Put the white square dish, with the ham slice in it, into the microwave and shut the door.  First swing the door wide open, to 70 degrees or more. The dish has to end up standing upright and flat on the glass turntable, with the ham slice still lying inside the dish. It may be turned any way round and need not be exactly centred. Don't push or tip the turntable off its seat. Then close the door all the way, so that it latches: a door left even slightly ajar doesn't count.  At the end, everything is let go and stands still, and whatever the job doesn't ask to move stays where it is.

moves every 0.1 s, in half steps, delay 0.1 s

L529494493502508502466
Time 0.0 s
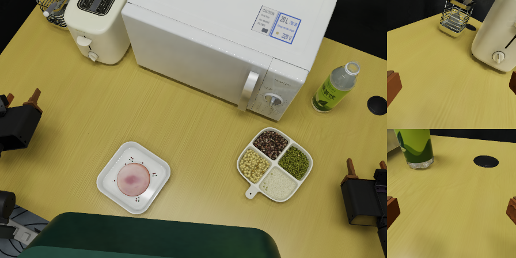C571 R605707298507538592600503492072e593686154 L398694339510535593595469501072e393702201

R508500495 L557486489504516504466
R508500495 L585480482507524505475
R506500497 L606476478509528507487
L616476475509530507500
L618478475509530507500
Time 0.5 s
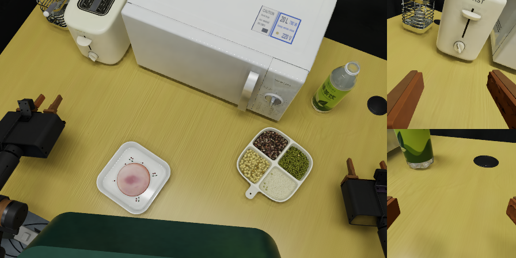C571 R605707298507538592600503492072e593686154 L422690334529531590594475478041e392702200

L620478475509530507500
L620478477509530505500e496508524
L621480479509530507500e499510532
L621482479509528507500
L623482478509526505500
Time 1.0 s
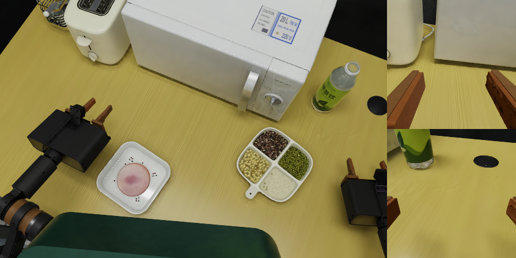C571 R605707298507538592600503492072e593686154 L455685327551528581586485451040e394704206

L619482481509526505500
L621482483509526505500
L619484483509526505500
L621488483509524505500
L619488483507522505500e556498543
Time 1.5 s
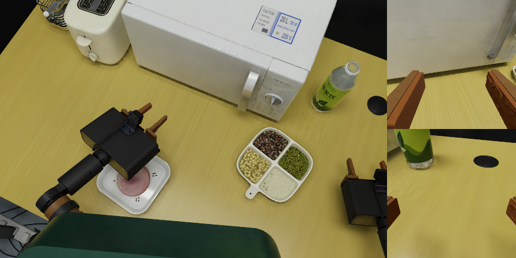C571 R605707298507538592600503492072e593686154 L487683321568526569572493431040e402705217

L613488485507522505500e560496539
L607488488507520505500
L585490490506514503500
L562492494504510502500
L532496499502506500500
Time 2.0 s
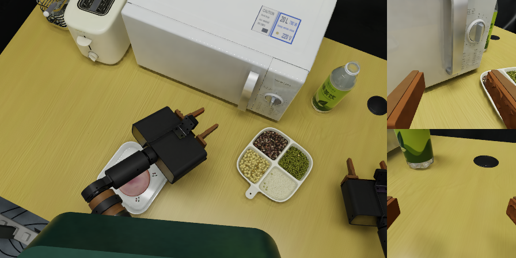C571 R605707298507538592600503492072e593686154 L513682317577527558560499420040e413705226

L506494503e515496493
L498496502e513496489
L500496500
L500496502
L500496502
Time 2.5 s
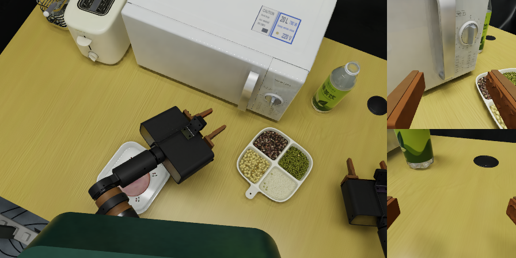C571 R605707298507538592600503492072e593686154 L514682317578526557559500419040e416704226

hold
hold
L518506518
L537512535
L553514547
L559514553e557480531
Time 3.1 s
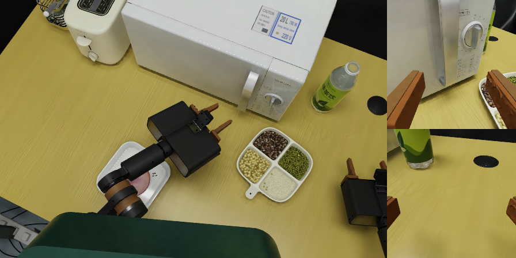C571 R605707298507538592600503492072e593686154 L521684323578526557559500419040e420703230

L550512545e554480521
L546512540
L537508529
L528510521
L515502513500500500477
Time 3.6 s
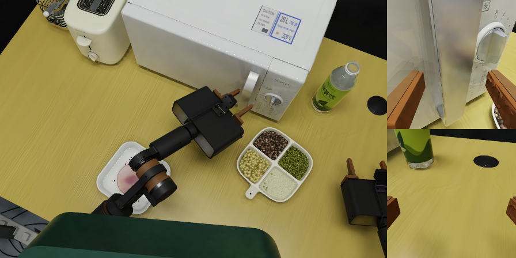C571 R605707298507538592600503492072e593686154 L533688333578526557559500419040e429699236

L504500504500500500477
L500498500500500500486
hold
hold
hold
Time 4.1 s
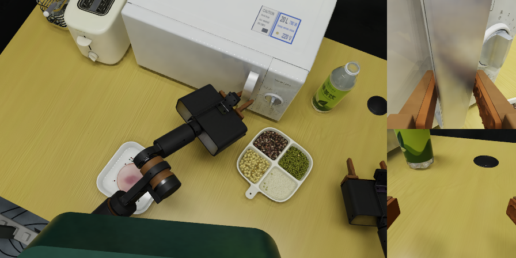C571 R605707298507538592600503492072e594685153 L533688333578526557559500419021e429699238

L500500500500500500507
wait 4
R469496493502490496460 L493500489500504500500
R436492486501480494460 L486500477500510500500
R406488479501470490460e556474477 L475500466500516500500
R385484475503462488469e575472481 L466500457500518500500
R375488470501458486480 L462500455500518500500e433518512
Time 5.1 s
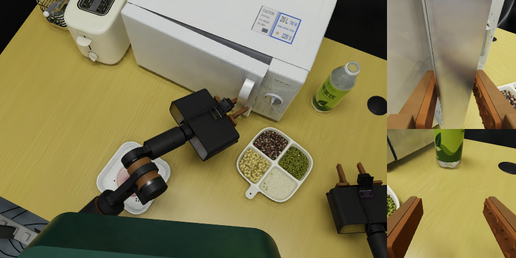C571 R587704294490536593599496512029e602682151 L528688326583527548550500413021e419702241

R377486469501460486491 L460504456500520500500e433514512
R373484470503460488500 L458500460500520500500
R373486472503458488500e587512552 L456498462500520500500
R373490470503458486500e596524579 L454498462500520500500
R373490470504458484500 L452498464500520500500e430500521
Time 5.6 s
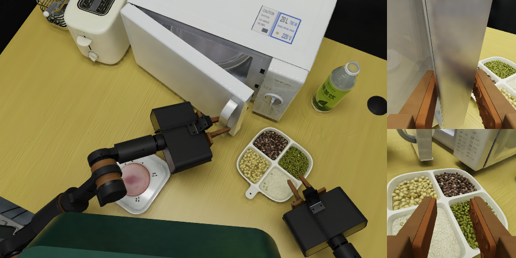C571 R552702285460539583586483549021e619682160 L517688314591527531532500405021e400704246

R375494472503458486500 L451504466500520502500e431498517
R373496472503458488500e534548627 L451500468500520500500
R373496472505458487500e519548641 L455498474500516500500
R375500472505458487500 L458504480500514502500
R375502474505460487500 L477502490500508500500
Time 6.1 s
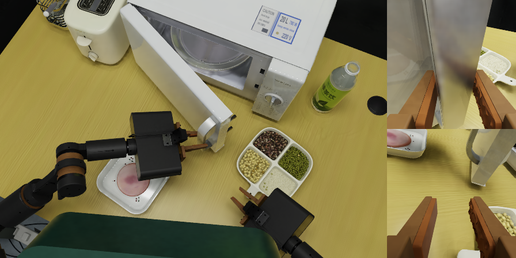C571 R518702277437544564558472577021e626692193 L505688306595527514515500401021e383703252

R373504474505460487500e469526686 L494500501e507504487
R373508472505458487500e456510691 Le520508480
R375510474505458485500
R379510475505460487500
R385510477505464489500e422466652
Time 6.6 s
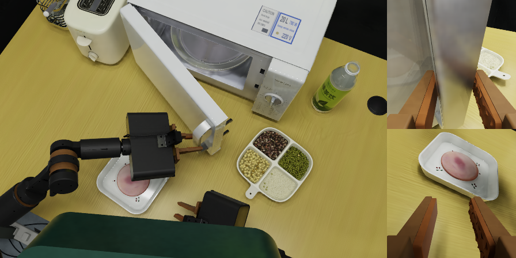C571 R485705269423551537521465591021e614696233 L505688305595527513514500401021e381703251

R416508484505472489500e437460622
R439502490505478493500 Le515506487
R469500495502490498500 Le515506487
R492498499e492490519
Re499492512
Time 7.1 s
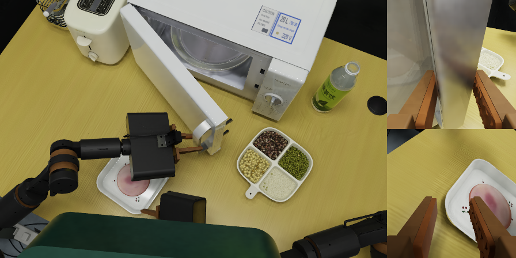C571 R471706265420555526505463593021e602690254 L505688305595527513514500401021e383703250

hold
hold
hold
hold
hold
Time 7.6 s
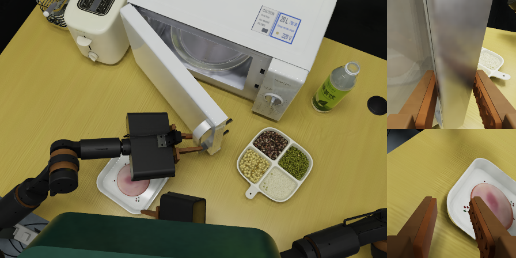C571 R471706266421555526505462593021e602689256 L505688305595527513514499401021e383703250

hold
R484520505
R469540513
R469544515e480488524
R475540514e483480534
R481534514
R485528513
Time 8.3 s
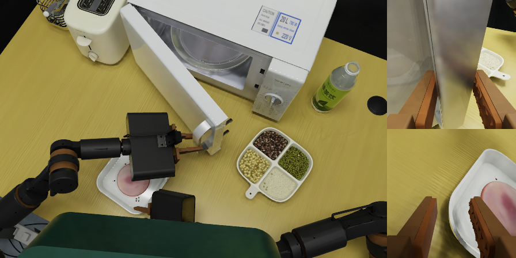C571 R465716270421555527505462593021e599687260 L505688305595527513514499401021e383703250

R493516507500502500488e492482527
R498506502500502500488e497478532
R500502502502498500492
R500502500
R500502502500500500495
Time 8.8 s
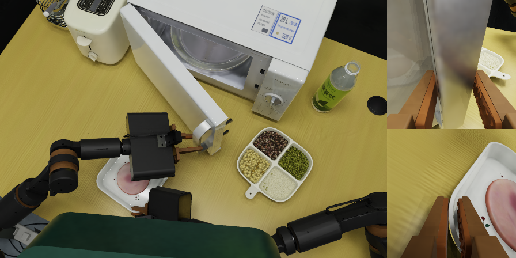C571 R463718271420554527505462592005e598685263 L505688305595527513514499401021e383703250

R500500500500500500495
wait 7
R510494481
R520490460
R532484433 L481500490500508500500
R540478416e522516474 L462500479500514500500
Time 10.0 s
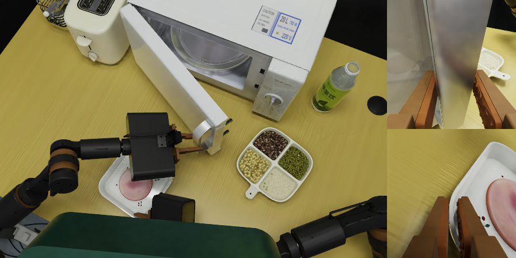C571 R467716263421554528506462592005e600687259 L503688304596527511512499401021e378701252

R546476411e522514474 L435498472502524500500e407468539
R548476411 L416502466502532502500
R556482430 L405502475502532502500
R563480448e543500484 L399502477500534502500
R562484476e549486505 L397504490502532502500
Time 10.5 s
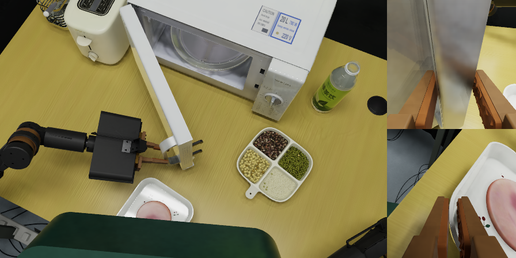C571 R481710243420554527506463593005e609690251 L481688296595527484483500401021e355690262

R560486496 L397500492500534500500
R559488512500502498496 L397502498500534502500
R558488523 L398500506500532502500
R535482555500512500496 L399498514500534500500
R516482585500520500496 L399500520500534500500
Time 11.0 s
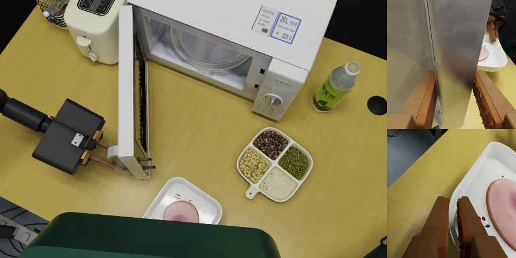C571 R496707247422556529509464593005e620686253 L453688295584526453452499412022e343677271

R487482600502524500496 L406498527502532502500e510474543
R466480610502528500496 L408498531500532500500e518476546
R456478609500532502496 L432496526500524498500
R458480608500536502496e419526496 L454496524500516500500
R461482600500536502496e414534480 L477498512500508500500
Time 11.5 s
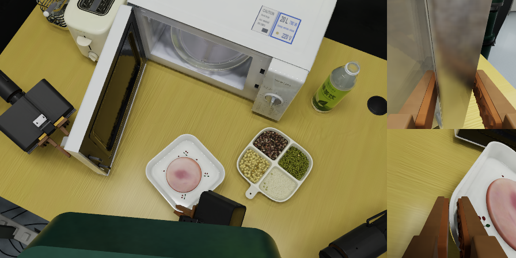C571 R489702278434555551534461586005e608685259 L432688301570526434431499427022e345671281

R464484590498538502496 L496498504
R467484581500538500496
R471488577502540500496
R471488573500540502496e402506483
R471488573500538500496e402500483
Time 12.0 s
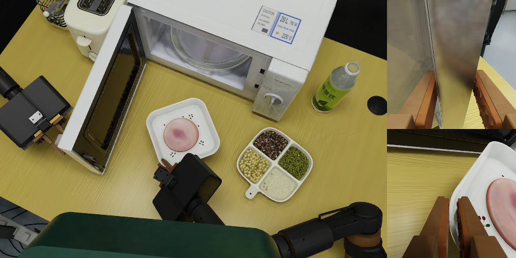C571 R481698300457554572564462567005e584688258 L431688302569526433431499428022e345670282

R471486571500538500496
R472486567500536502496
R477488552500528502496
R485494538500520500496
R492494519500510500496
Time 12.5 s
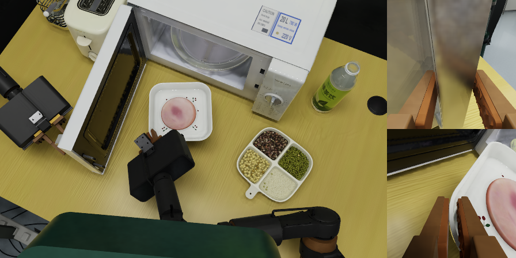C571 R475696316479554581581462546005e564685256 L431688302569526433431499428022e345670282

R496496504
Re497504492
Re497504490
hold
hold
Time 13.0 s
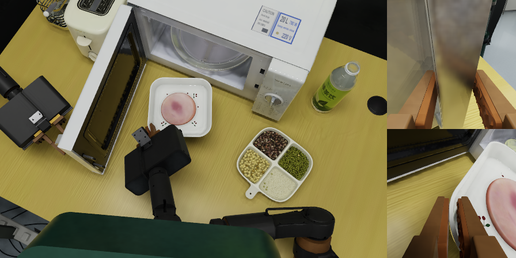C571 R475696317481554582581462544005e561684256 L431688302569526433431499428022e345670282

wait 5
R508500525500504500496
R515500551500508500496
R526502582500514500496
R532500603500518500496
R535498613500520500496e477480512
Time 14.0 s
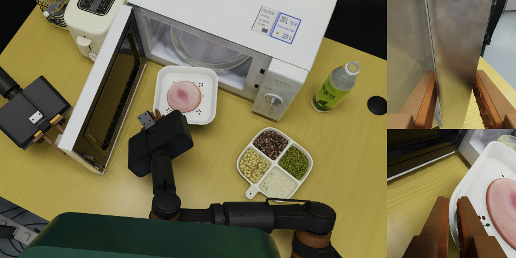C571 R480697333488555583585462537005e561681260 L431688302569526433431499428022e345670282

R535498617500520500496e469480507
R536504605498516500496
R535500599500512500496
R532500585502506500496
R531502575e491486509
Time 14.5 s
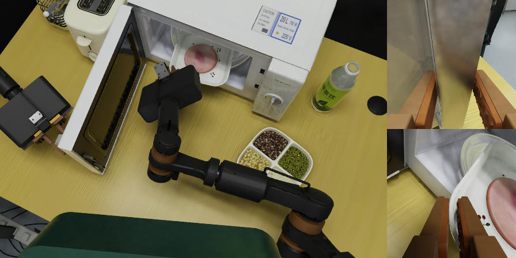C571 R489697361499555584589462526005e557674265 L431688302569526433431499428022e345670282

R531504571e488490503
R528508566
R523510556
R522512546
R517516533e488494497
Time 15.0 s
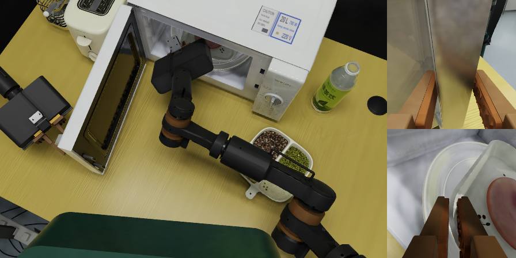C571 R495699377498554584589462526005e556671268 L431688302569526433431499428022e345670282

R512520525e483498492
R503524510
R504522504
R502512500
hold
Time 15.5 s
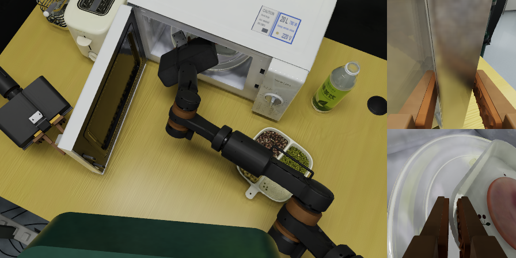C571 R498703381499554584589462525005e555671268 L431688302569526433431499428022e345670282

hold
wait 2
R500502500
R500504500
R500504500
R500504500
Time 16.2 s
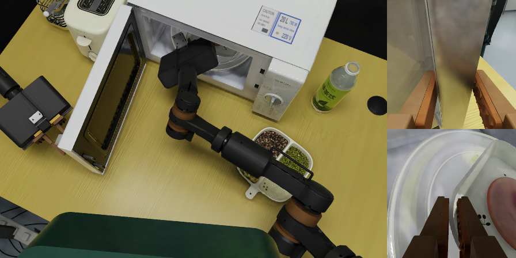C571 R497704381499554584589462525005e555671268 L431688302569526433431499428022e345670282

R500506500e485502489
R500506500e485502489
R498508498
R500506500
R500500500
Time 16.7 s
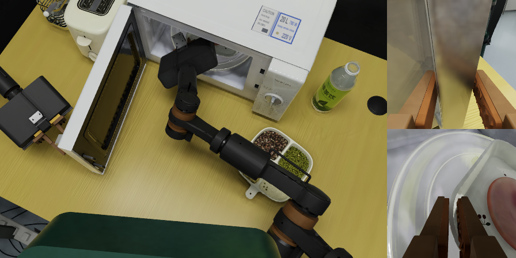C571 R497704382499553585589461525005e554671267 L431688302569526433431499428022e345670282

R500500500
R500500500
hold
R498498500500500500514
R498496500500500500512
R498496500500500500507
hold
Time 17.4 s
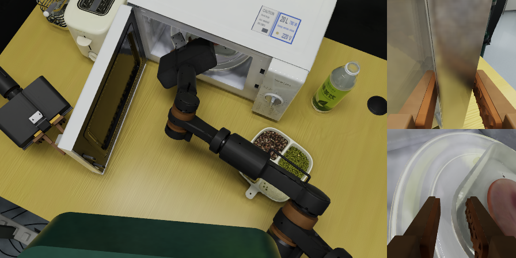C571 R497704381499553585589461526016e554672266 L431688302569526433431499428022e345670282

R500488484
R499476468
R498470458
R496466452e495528464
R501472428e497542446
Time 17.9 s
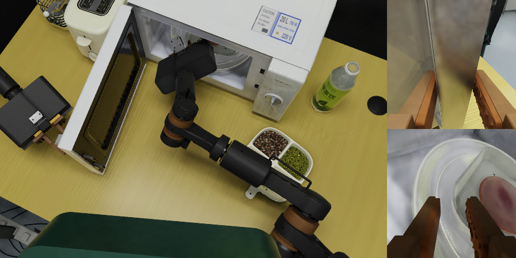C571 R497697373500553585588460525016e555677261 L431688302569526433431499428022e345670282

R505476405
R512482390
R523488385500496502500
R540490388498490504527
R554492392499488506527
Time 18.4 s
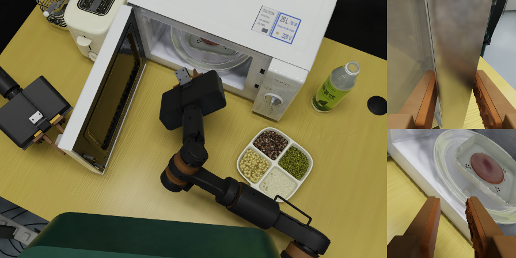C571 R502691345495554584588462529025e562690245 L431688302569526433431499428022e345670282

R572492407499484508518e603548458
R583494418499480508507e630540474
R595492425501478506500
R597494423499478508500
R593492425499478508500e651506458
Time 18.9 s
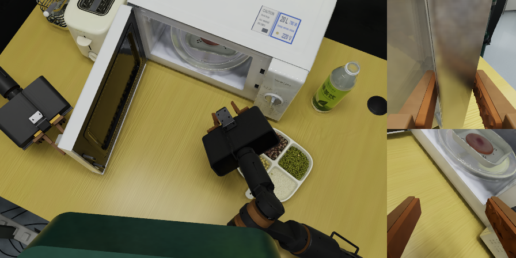C571 R523688321476553581583469546043e592699231 L431688302569526433431499428022e345670282

R597492425499476508500e673488460
R592492431501478506500
R590490433501480506500
R571496445498486504500e646444450
R555500461498490502500e626436472
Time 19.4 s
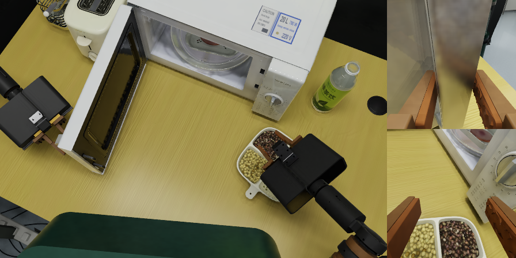C571 R546687303457552574575476561043e627695217 L431688302569526433431499428022e345670282

R528502481500494500500
R512502497
hold
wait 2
L523500492500492500500
L548500481500482500500
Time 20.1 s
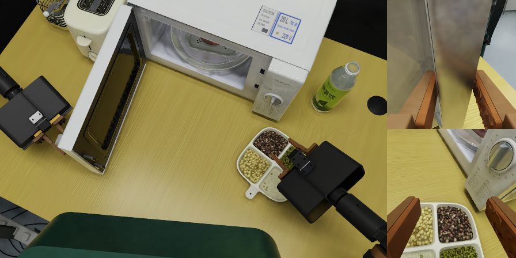C571 R549686301454551573573475563043e640688214 L433688301571526434432499427022e345672280

L576500475500472500500
L592504471500466500500
L602504476500464500500
L605500480500466500500e527556445
L606500490500464500500e541560448
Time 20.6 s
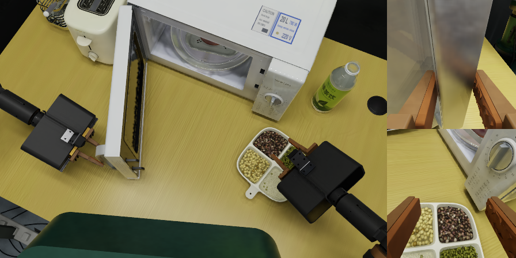C571 R549686301454551573573476563043e640689214 L459688295587527459457499410022e346681269

L610500498500462498500
L607500506500464498500
L606500512500464498500
L607500522500462498500
L605498528502462498500
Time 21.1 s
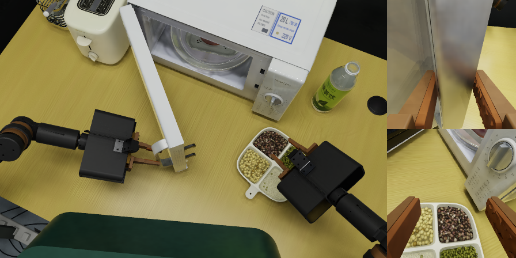C571 R549686301454551573573476563043e640689214 L488687298596526492493499400022e364695257

L600498535502464500500
L594498541500466500500
L589496546500466498500
L581498549500468498500
L573496549500472498500
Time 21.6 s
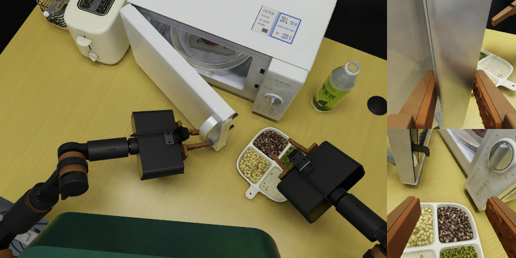C571 R549686301454551573573476563043e640689214 L513687310593526524525500403021e397704244

L565498552500472500500
L557498553500472500500e616482451
L553498549500474498500e608476456
L545498550500476498500
L541498546500480500500
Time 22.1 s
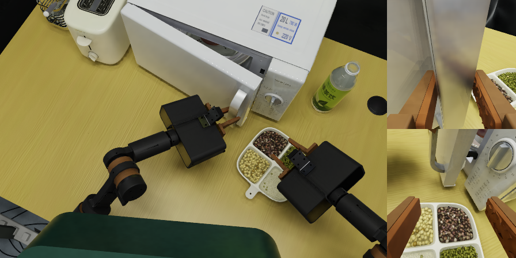C571 R549686301454551573573476563043e640689214 L527687325585525547548500412021e425701233

L532502539500482500500
L523502530500486500500
L514500519498492500500
L509498511500496500500
L505500506
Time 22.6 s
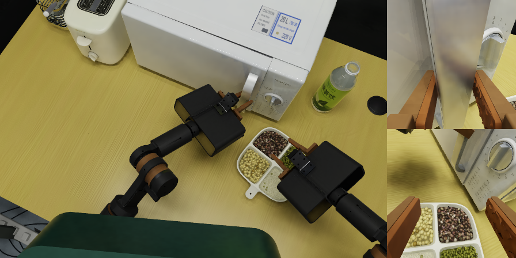C571 R549686301454551573573476563043e640689214 L533687332579526556558500419021e437696230

hold
hold
hold
L498500502500500500514
L498500502500500500514
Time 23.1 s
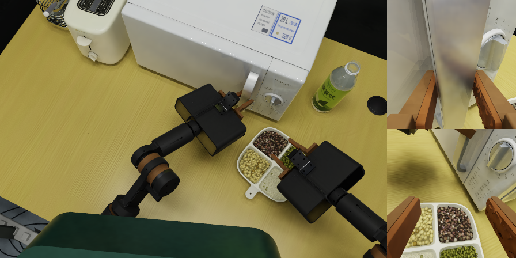C571 R549686301454551573573476563043e640689214 L533687332579526556558500419027e437695230

L500502500500500502508
hold
hold
hold
L487494491
L472490481
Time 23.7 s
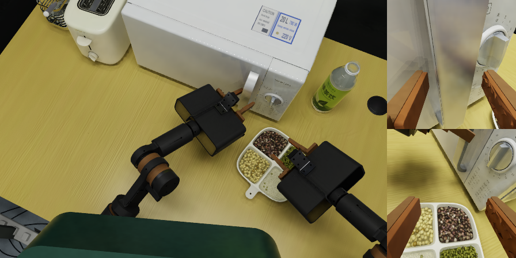C571 R549686301454551573573476563043e640689214 L532687332578527556558499419035e436696228

L461488470500500500509
L450486462500500500509
L442484455
L437482452
L450486462
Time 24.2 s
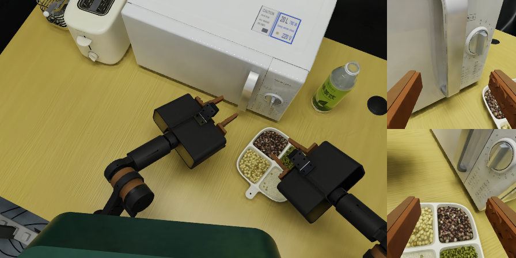C571 R549686301454551573573476563043e640689214 L518682322578526556559499419044e430699221

L465490473
L483496486e500498478
L495502494e507496487
hold
hold
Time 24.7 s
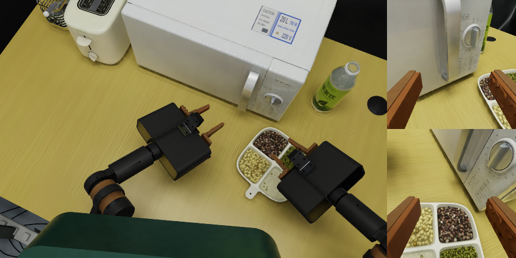C571 R549686301454551573573476563043e640689214 L513681318578526556558500419044e427700216

hold
hold
hold
hold
hold
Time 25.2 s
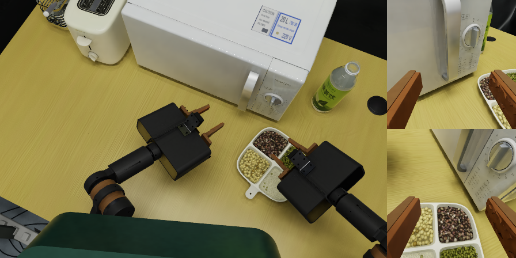C571 R549686301454551573573476563043e640689214 L513681318578526556558500419044e427700216

hold
hold
hold
hold
hold
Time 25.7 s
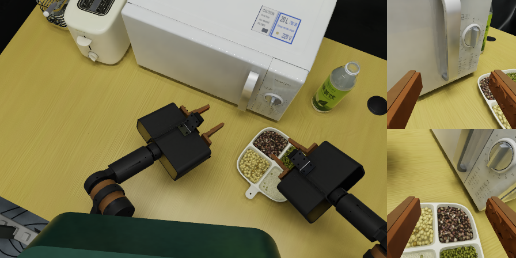C571 R549686301454551573573476563043e640689214 L513681318578526556558500419044e427700216

hold
hold
hold
hold
hold
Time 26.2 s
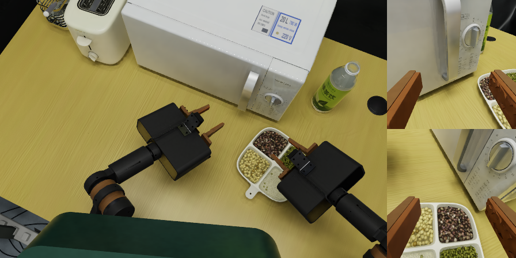C571 R549686301454551573573476563043e640689214 L513681318578526556558500419044e427699216

done
